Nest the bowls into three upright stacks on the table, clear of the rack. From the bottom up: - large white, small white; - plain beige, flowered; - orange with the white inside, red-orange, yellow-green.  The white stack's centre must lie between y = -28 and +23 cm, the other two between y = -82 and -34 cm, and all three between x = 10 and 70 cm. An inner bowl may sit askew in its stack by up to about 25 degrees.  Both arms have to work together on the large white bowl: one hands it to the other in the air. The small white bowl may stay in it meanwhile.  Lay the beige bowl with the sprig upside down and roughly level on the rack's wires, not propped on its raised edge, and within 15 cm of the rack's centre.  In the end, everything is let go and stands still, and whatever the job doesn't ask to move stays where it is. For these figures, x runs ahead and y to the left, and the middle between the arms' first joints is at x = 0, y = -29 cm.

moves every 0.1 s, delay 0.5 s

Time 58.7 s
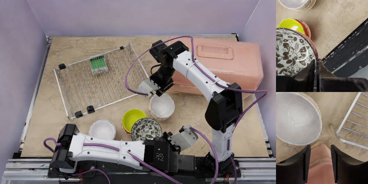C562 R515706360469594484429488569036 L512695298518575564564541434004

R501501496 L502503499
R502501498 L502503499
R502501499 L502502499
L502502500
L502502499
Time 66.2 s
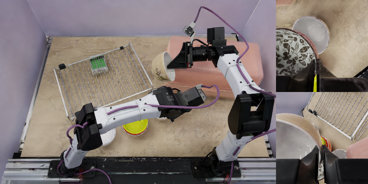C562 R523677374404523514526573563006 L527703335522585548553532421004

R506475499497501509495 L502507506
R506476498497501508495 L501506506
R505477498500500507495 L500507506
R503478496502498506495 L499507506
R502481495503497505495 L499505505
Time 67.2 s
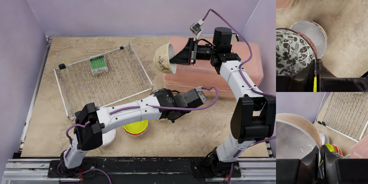C562 R525672377404514523524583550006 L528708336523585548552531420004

R500498501 L499498499
R500501502 L499498499
R501501503 L499498499
R501501503 L499498500
R501501502 L499498500
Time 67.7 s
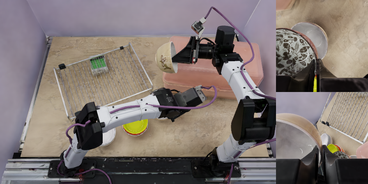C562 R525668376403510520520583553006 L529709337524585548552530420004

R500501502 L499498500
R500501502 L499498499
R500501502 L499498500
R500501502 L499498500
L499498499
L501507501
R500501502 L503515502501499501497
R500501502 L504525503
R500501502 L507531505502499501497
R500502501 L508534505
L508533505
L508529505503499500497
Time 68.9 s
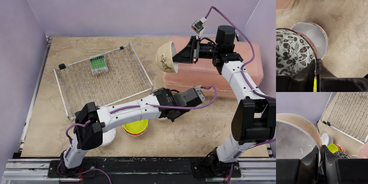C562 R526668376402510520519583553006 L528710337523585548552530420004

L507527505
L506523505
L505520505
L504518505502498502497
L503516504502498502497
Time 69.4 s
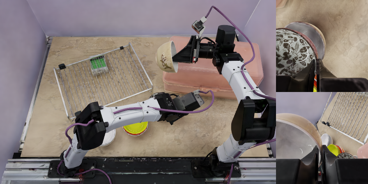C562 R526667376403510520520583553006 L528717337523585547552530420004

L503516504502499503497
L503516504502499503497
L502516504502499503525
L501514503501499503525
L500509502501499502521
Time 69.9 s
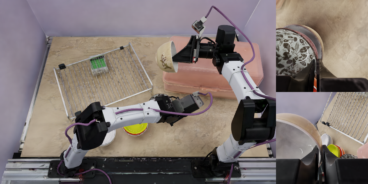C562 R526667376403510521520583553006 L529720337525584548552530420004

L500506500
L500504499
L500503498
L499502498
L496489491
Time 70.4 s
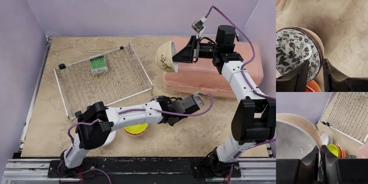C562 R526667376403510521520583553006 L530723339523583550553532422027

L492476483
L492476484
L486465479497499496538
L483453478495498490538
L483452481495497488528
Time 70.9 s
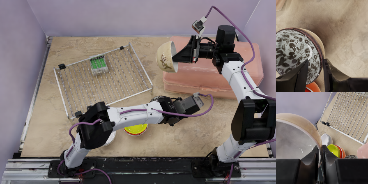C562 R526667376403510521520583553006 L529724339522583551553533422028

L479454480491496484500
L476463480487496481500
L471470480483496479500
L473467484481495475500
L478461488481495471500
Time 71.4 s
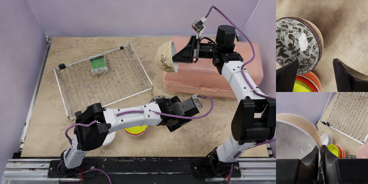C562 R526667376403510521520583553006 L526719335521584549553532422065

L482459488480496470500
L483461487480497471500
L485462488479498471500
R494499493496500502495 L485464489479499472500
R488499486492500505495 L485463489479499472500
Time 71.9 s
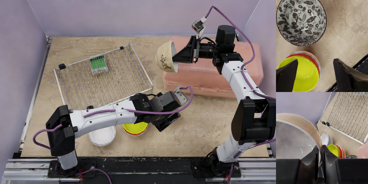C562 R526668376403510521520583553006 L514708330534585540562511423066

R481498477487500508495 L485462490479500471500
R476489471485501510495 L486460490479501471500
R471476465486501512495 L486459491479502471500
R470469464487502513495 L487458491479502471500
R469469464486503514495 L487459491479503471500
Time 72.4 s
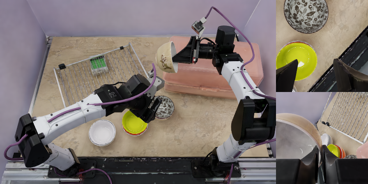C562 R526669376403510521520584551006 L504696331555579528569477431066

R469471466483504515495 L487458491479503471500
R479474479488505512495 L494465488484505477500
R480474481488506513495 L493464489485505476500
R479473480488507514495 L491462491484505475500
R478476478487508514495 L486458495482504473500
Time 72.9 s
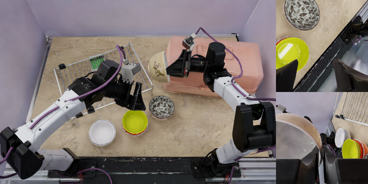C562 R516674364402505517510596527006 L495685335573566519564444447066

R479475478489506513495 L483454500482502472500
R489473491495507511495 L484453498481503472500
R497473501500508509495 L485454498481504472500
R501476505503508507495 L483454500481504472500
R501478504505506505495 L483455500482504473500
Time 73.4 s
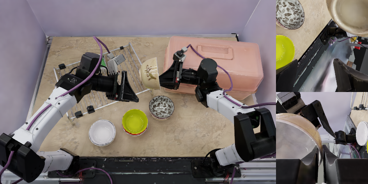C562 R506673353401499517499600504006 L489677338586549512550421464066

R501479503506505505495 L488463496486506478500
R501480502506505504495 L492463495489506481500
R501481501506504504495 L495463495491506483500
R500486500505503503495 L495469494494506486500
R500492501503501502495 L500477493497505490500
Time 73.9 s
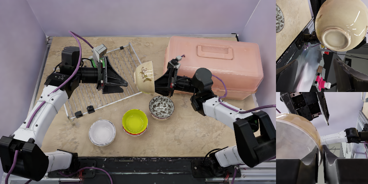C562 R502672348402495519493599492006 L482665346596526512527405487066

R499498502 L506484492499506494500
R499501502 L509490492499505497500
R499502502 L510495493499505499500
R499502502 L511496493499504499500
R499502502 L511496494500503499500
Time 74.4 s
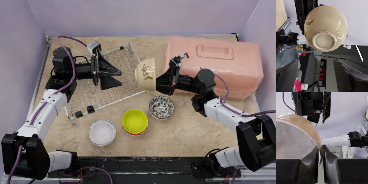C562 R503667348403490523489599497006 L479656349599507512507400503066

R499502502 L511495496
R499502502 L509495496
R499501502 L506496496
L503495497
L502495496
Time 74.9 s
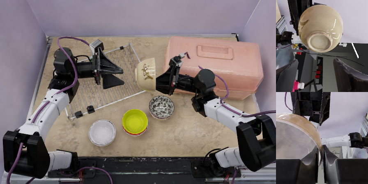C562 R503666348403489523488599498006 L482654349599504509504400504066

L502495495501503500500
L502495495501503500500
L502495495501503500500
L501495496
L500495497
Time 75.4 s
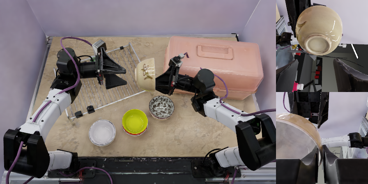C562 R502667349403490523489599497006 L484655349599504510504400505066

L500497498
L500499498
L500501498
hold
hold
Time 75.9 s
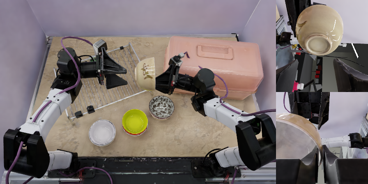C562 R502667349403489523489599498006 L484654349600504509503400504066

hold
hold
hold
L505500503501502498500
L510500506501504497500
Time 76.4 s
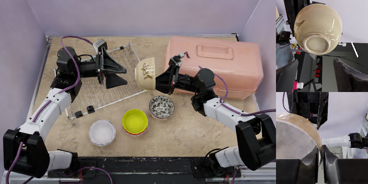C562 R502667349403489523489599498006 L484653348600504508504400504066

L513500509501506496500
L513498509502506495500
L508494505503504496500
L507491501504502496500
L506490498504501497500
L508491498503500498500
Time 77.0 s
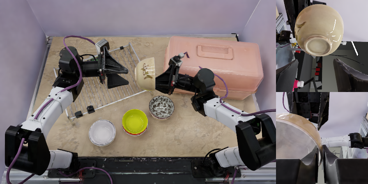C562 R502667349403490523489599497006 L486655349600503505503400505066

L507494500
L508496502
L508498504
L507499505
L504500507499496499500
